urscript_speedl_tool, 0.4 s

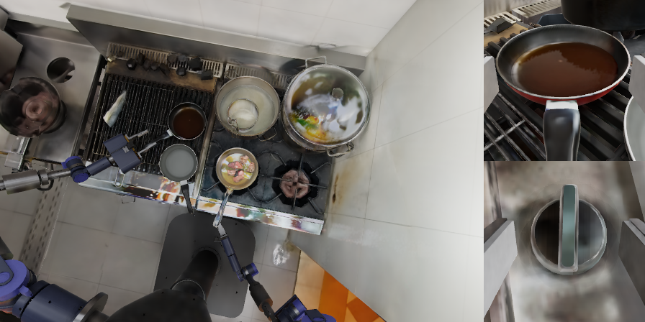R -125 1381 -125, -38 -8 92, 15 -99 -3, 49. L -406 1099 259, 79 23 56, 57 5 -82, 62. Camera 1240, 0 99 14, 100 0 0

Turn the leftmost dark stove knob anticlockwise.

speedl(in_tool([0.000, 0.005, 0.051, -0.01, 0.00, -0.01]), a=5) # right
rq_move(163) # right
speedl(in_tool([0.000, 0.000, 0.000, 0.00, 0.00, 0.00]), a=5) # left
rq_move(81) # left
